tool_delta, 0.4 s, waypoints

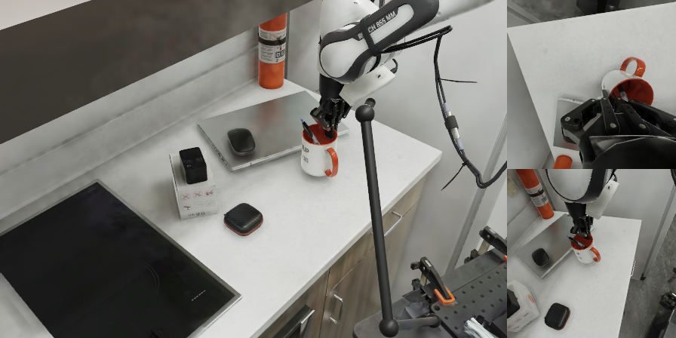R 186 701 955, 3 100 1, -76 3 -64, 5. Camera 812, 0 65 76, 100 0 0

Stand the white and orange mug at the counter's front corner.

R552415496497499559495
